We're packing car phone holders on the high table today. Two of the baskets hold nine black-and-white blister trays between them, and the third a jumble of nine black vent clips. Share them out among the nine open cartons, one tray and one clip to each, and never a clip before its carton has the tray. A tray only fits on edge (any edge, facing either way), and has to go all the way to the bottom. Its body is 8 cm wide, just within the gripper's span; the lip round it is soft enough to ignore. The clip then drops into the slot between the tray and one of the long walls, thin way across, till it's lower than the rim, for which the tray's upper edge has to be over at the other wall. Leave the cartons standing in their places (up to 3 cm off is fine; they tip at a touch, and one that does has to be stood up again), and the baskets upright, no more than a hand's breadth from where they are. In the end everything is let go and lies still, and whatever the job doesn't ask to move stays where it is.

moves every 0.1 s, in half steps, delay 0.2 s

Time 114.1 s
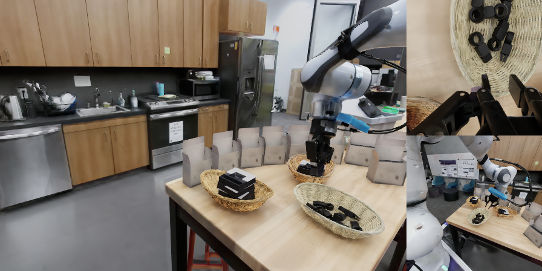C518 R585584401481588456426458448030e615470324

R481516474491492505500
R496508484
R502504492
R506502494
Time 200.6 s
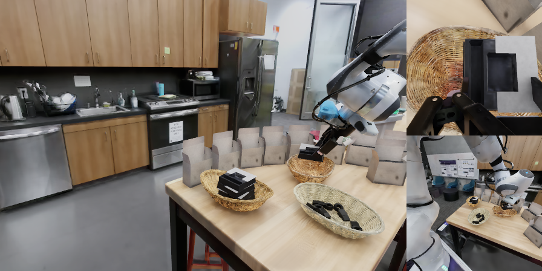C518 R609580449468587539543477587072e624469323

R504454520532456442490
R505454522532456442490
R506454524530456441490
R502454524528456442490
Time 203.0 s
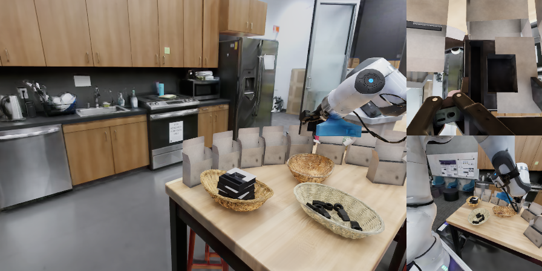C518 R612557471503554584400501503072e625472328

R484500513500492504490
R485500510498494505490
R489498508498494505490
R488498507497494504490
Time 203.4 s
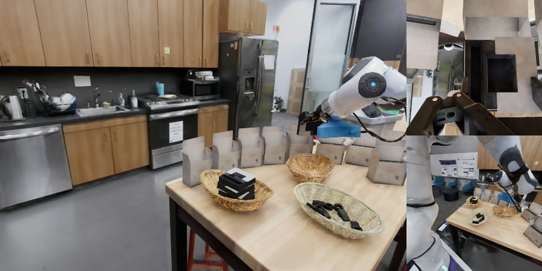C518 R611558473500553585400502499072e627473330

R492500506499496503490
R494502506
R496502502
hold
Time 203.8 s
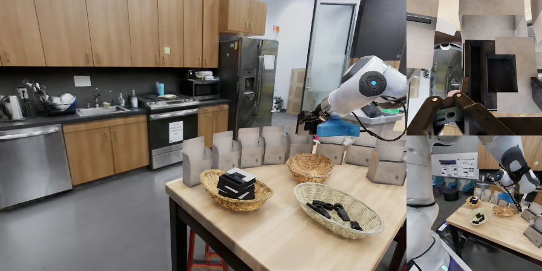C518 R610557473498553585400500497072e627473331

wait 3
R499504512
R499510523
R497520545
R495530564
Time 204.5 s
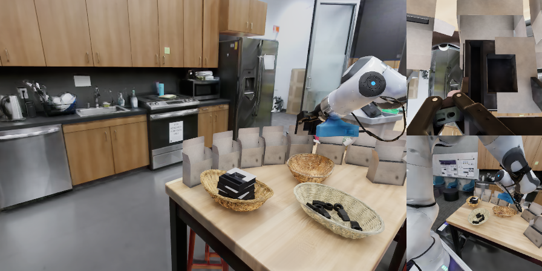C518 R610558474497553585400500497072e628475333

R494540569
R494546569
R497550554
R500550538
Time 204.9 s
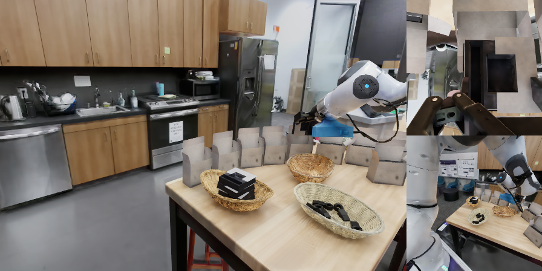C518 R609562481496553585400498497072e629478339

R502548524500502496490
R500544516
R501540511499500494490
R503538505499500494490
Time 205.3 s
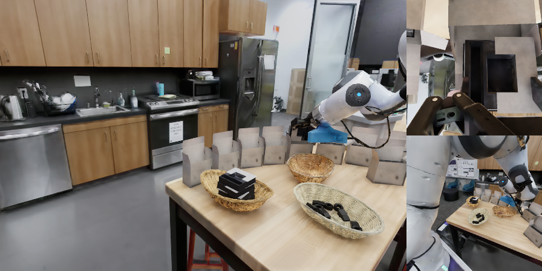C518 R608569485496555584400497497072e631482344

R506536503499500494490
R508534502498500492490
R513532502498500492490
R514530501498500492490
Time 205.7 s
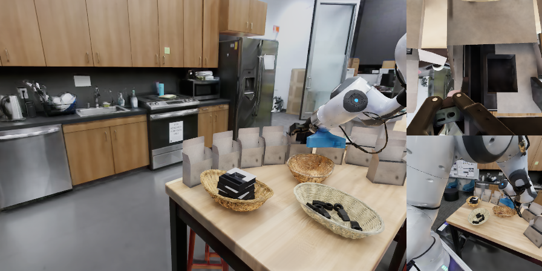C518 R608575484496556582400497497072e632484346

R515522503501500493490
R517520502501500493490
R514518501499500494490
R513516502499500494490
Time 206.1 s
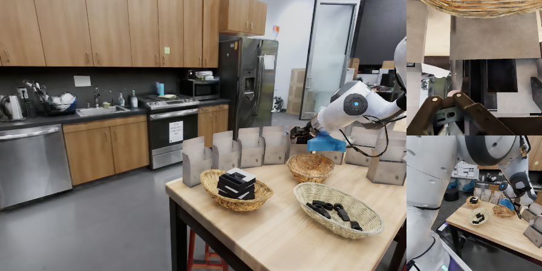C518 R610578484496558581400497497072e632485348

R507516496499500494490
R505514493498500492490
R504514491498500492490
R502512487498500492490
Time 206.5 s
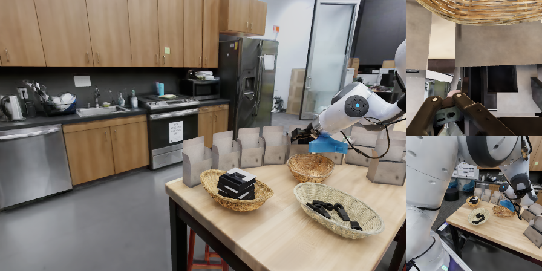C518 R611580484496559581400497497072e633486348

R502512487498500492490
R503510489499500494490
R504508491499500494490
R504506491499500494490
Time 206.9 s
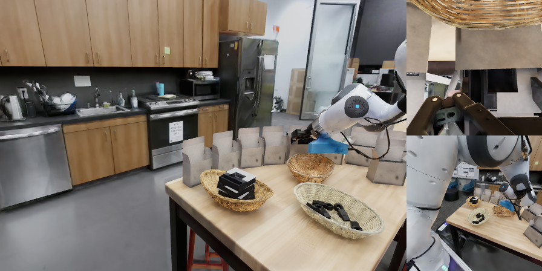C518 R611581483496559581400497497072e633486348

R504506491499500494490
R504506491499500494490
R505504493499502494490
R504502495
R505498497
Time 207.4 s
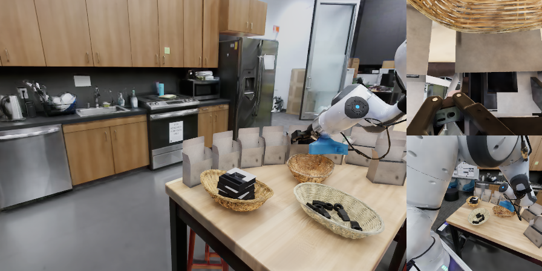C518 R610582482496560580400498496072e633486348

R504496498
R501494497
R501494497
R500494500
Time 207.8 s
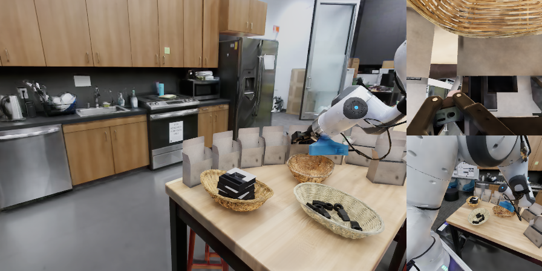C518 R611582482498560580400500497072e632486348

R500498500
hold
hold
hold
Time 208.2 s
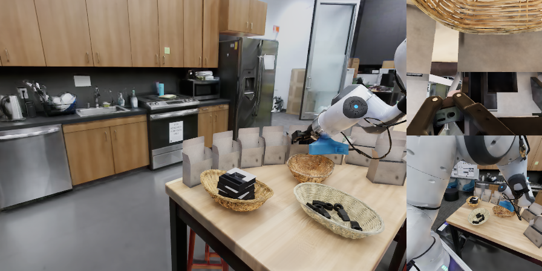C518 R611581482498559580400500498072e632485347

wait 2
R498502501500498500514
R498502501500498500510
R498502501500498500510
hold
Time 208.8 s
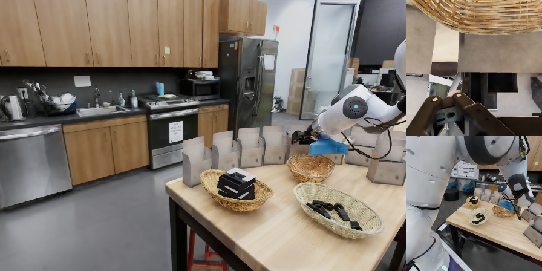C518 R611581482498560580400500498080e632485347

hold
hold
hold
hold
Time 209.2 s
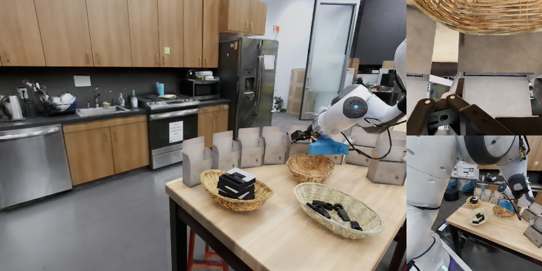C518 R611581482498559580400501497081e632485347

hold
hold
hold
hold
hold
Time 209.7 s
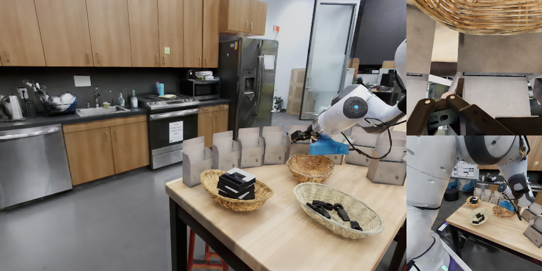C518 R611581482498559580400501497081e632485347

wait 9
R501490493
R500480487
R500460470498502501500
R501440454497502499500
R502434431491506491460
R502442415486508482460
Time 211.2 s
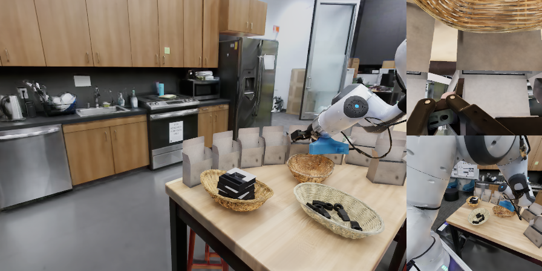C518 R610578481497560580400499497080e630483345

R501456422488506482460
R498472420487508480468
R506488426485508481477
R511502415477512474487
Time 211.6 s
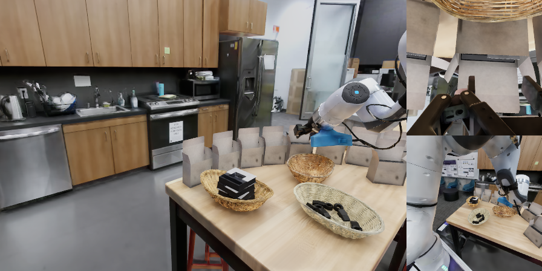C518 R608572474501564577400505498049e625478339

R512512399470514466500
R509516382464514463500
R503514367457510466500
R501510359454508473500
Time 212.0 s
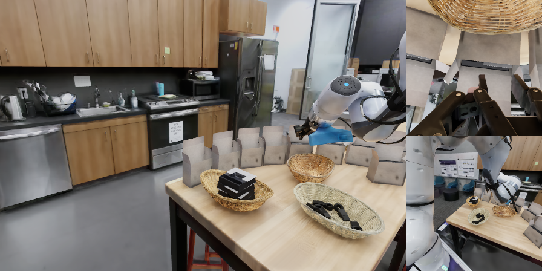C518 R607574467513571569401517502036e621473331

R507504383464506479500
R507504383463502486500
R507508381459502490500
R507508394460502494500
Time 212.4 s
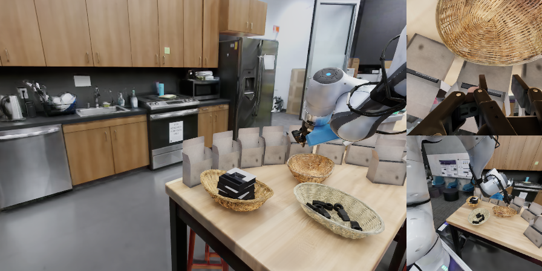C518 R604575452524581553404528501036e618469321

R500506389460500497500
R496506382455500497500
R496506391461500498500
R492504387459498499500
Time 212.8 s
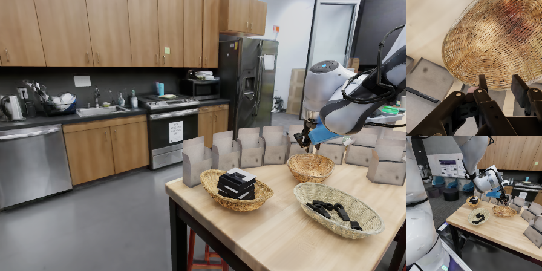C518 R604577441526588539404529497036e618467316

R490506380455498501500
R492506391460498501500
R488508388457498500500
R488512384454500499500
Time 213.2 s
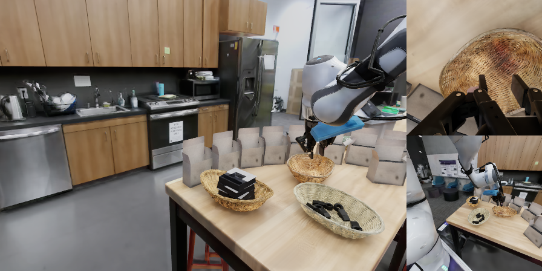C518 R602578429527594523405529492036e617466312

R487512396460500501500
R484516398459498499500
R482518398461498498500
R482520403461500498500
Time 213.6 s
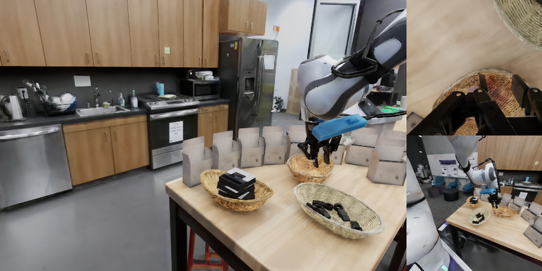C518 R600581417529596506405530487036e616466311

R482520412463500499500
R484520424468500499500
R486520435470500500500
R486516444473500501500
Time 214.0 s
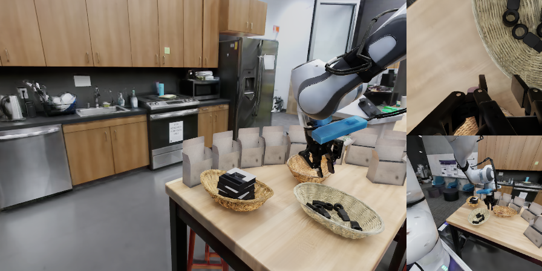C518 R599584405533594491406531483036e615466312

R485512451476500502500
R485508460479500502500
R486506462481500503500
R486504462481500503500
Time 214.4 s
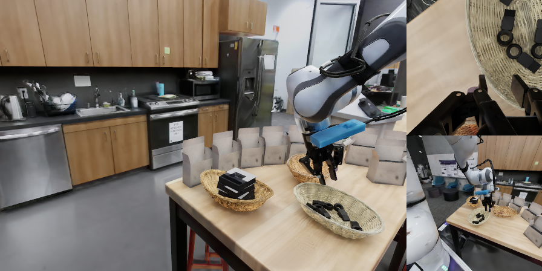C518 R598586401535592485407532481036e615467313

R487504459481500503500
R487504459481500503500
R487502464484500504500
R488500470485500506500
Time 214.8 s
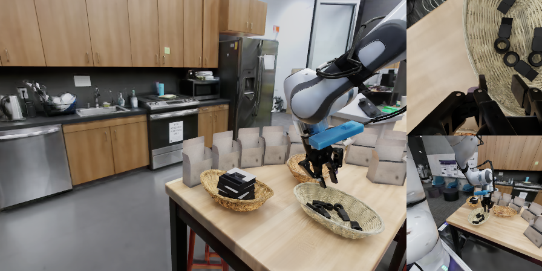C518 R598588398536591481408532480036e614467314

R489498474487500505500
R489496476487500505500
R489496476489500506500
R489496476489500506500
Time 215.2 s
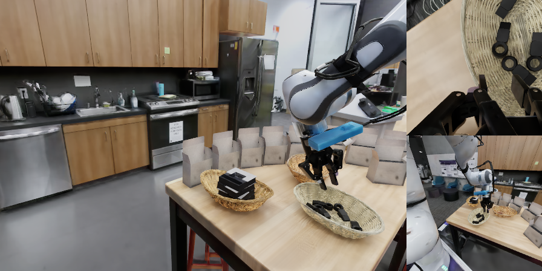C518 R597588397536591479408532479036e614467315

R492498481491500505500
R497496486495500503500
R501498493
R503498496
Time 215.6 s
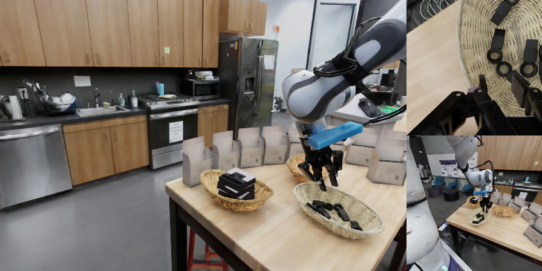C518 R596588395534591476407529478036e614467315

hold
hold
hold
hold
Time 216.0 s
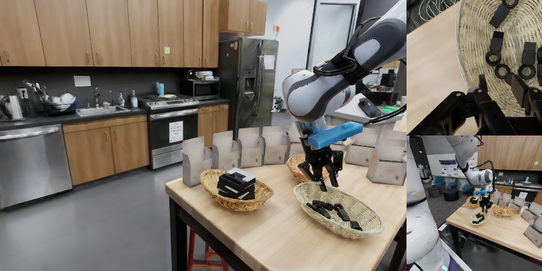C518 R596588395534591475407529478036e614467315

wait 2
R503504494494502497500
R505510488488506495500
R508520485478510489500
R506528486473512487500
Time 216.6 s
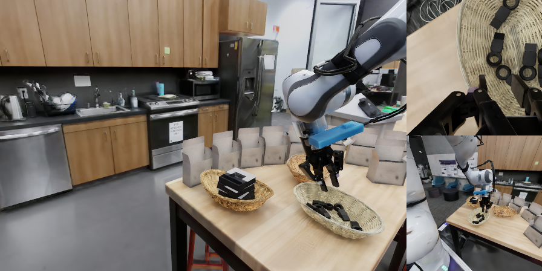C518 R597587392535589472407530478036e614468316

R500530496478510489500
R498534501481510490500
R500532500483510489500
R500528500485510490500
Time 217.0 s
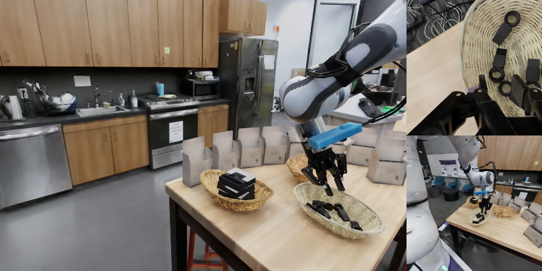C518 R598590390538584462408531477036e613469321

R500526500488510490500
R500524500493510490500
R500524500495508491500
R500524500498508492500
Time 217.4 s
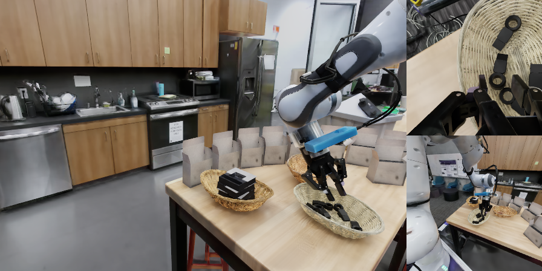C518 R600592388539580455408532476036e612471326

R499520503499506494500
R500516504502506495500
R498512505502506495500
R498510505502506495500
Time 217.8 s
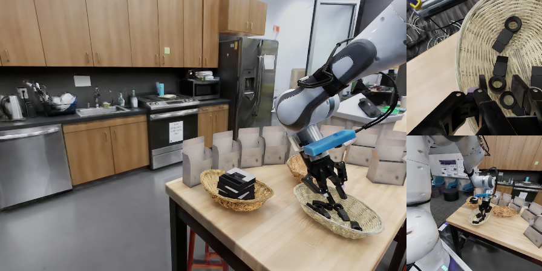C518 R600594387540579453408532476036e611472328

R497510506502506495500
R497510506502506495500
R497510506502504495500
R498508505
R500504504
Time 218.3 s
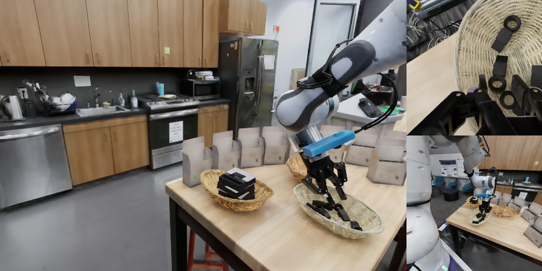C518 R600595388540579453408534478036e611473328

R502500504
R504498503
R505496502
R505498502
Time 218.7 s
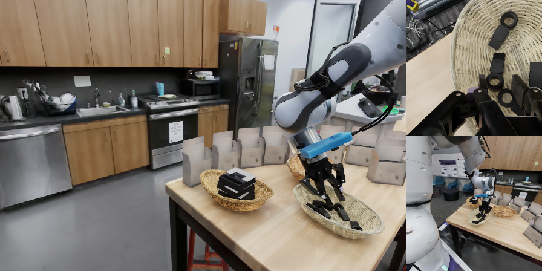C518 R599596388540578453408534479036e611473330

R504498500
R504498500
hold
hold
hold
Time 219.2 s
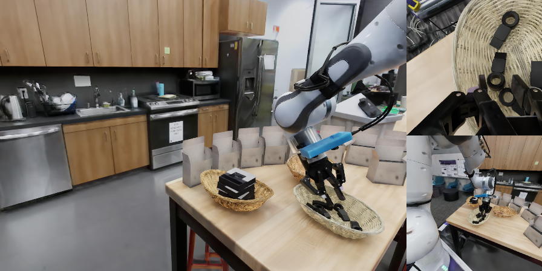C518 R599596388541578453409535479036e611474330

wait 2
R503504494
R505510493
R508514489
R510518488
R508518489
R509522491
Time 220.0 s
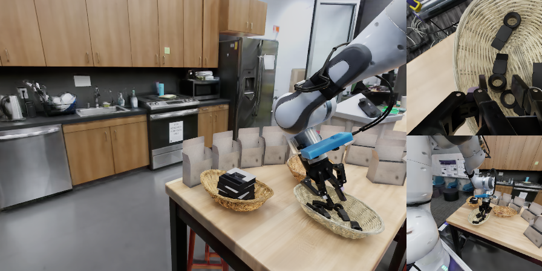C518 R600596387541578452409535478036e611474330

R508524494
R507524496
R506520499
R505516502505502504500
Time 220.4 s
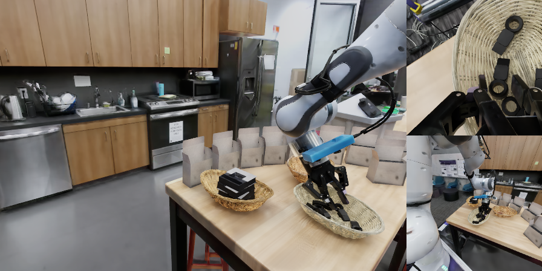C518 R601598386542577452409536478036e611474330

R504514503505502504500
R504512503505502504500
R503510501
R503506501
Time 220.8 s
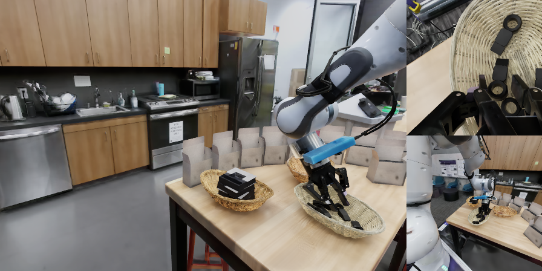C518 R601599386541578452409535478036e611473330

hold
hold
hold
hold
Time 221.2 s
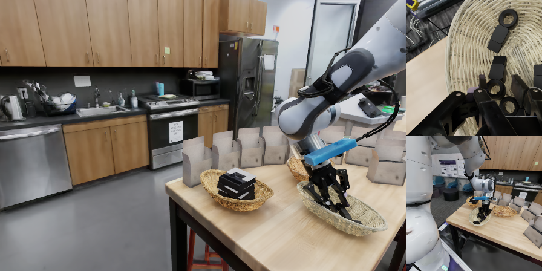C518 R602600386541578453409535479036e611473330

hold
hold
hold
R498500496498500501464
R498500496498500501464
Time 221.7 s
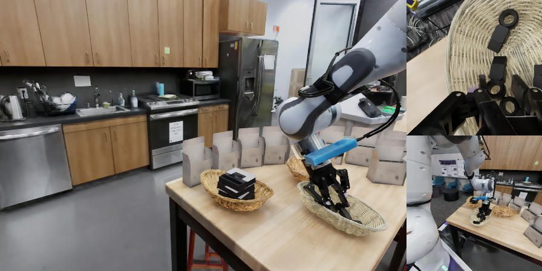C518 R602600386540579453409535479036e611473329

R496500497498500501467
R497500499500500500474
R497500499500500500475
R497500499500500500475
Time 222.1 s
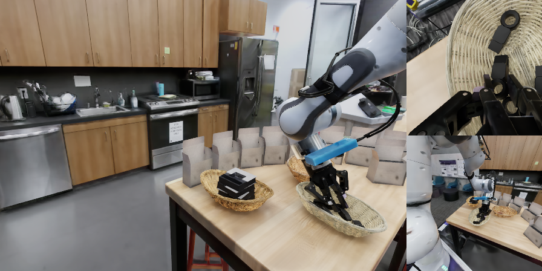C518 R602600386540579453409535479025e611473329

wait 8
R498490501
R498484501
R499464503
R499448503
R500426518505500502490
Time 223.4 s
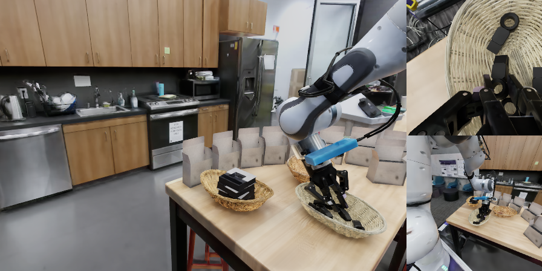C518 R602599386540579454408534479025e611473328

R505412534512500501490
R507404564522500504490
R516402589532500505490
R525408623545502508490
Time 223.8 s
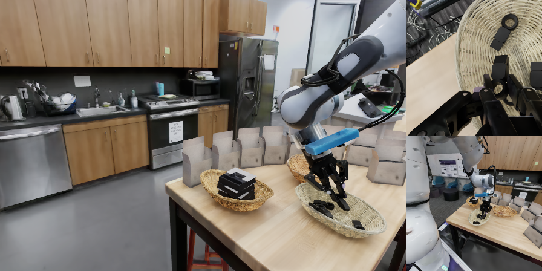C518 R601590391539583459408534483025e613470323

R532416649557502508490
R537426666561502508490
R538432673566502508490
R534436674566504508490
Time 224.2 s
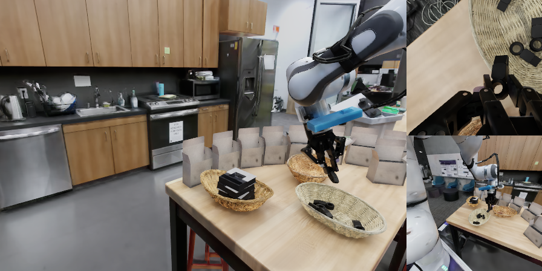C518 R602575414530594487405530495025e615468317

R533438675566506508490
R533444675565506511490
R531450676565506511490
R530468679566506513490
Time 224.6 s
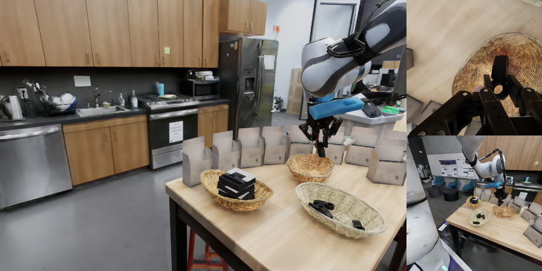C518 R605565440522595521402521507025e618467316

R530486683564506513490
R525514675558506515490
R523534667552504513490
R517550643540502511490
